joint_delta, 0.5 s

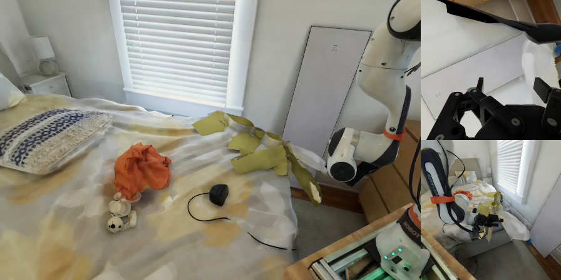R joints -7 31 -3 -151 -135 110 113, 420 -234 123, 53 -77 -36, 11 49 -87, 84. Camera -68 646 712, 75 -35 -56, -40 -91 4

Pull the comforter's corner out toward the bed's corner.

R589550419475334433514500
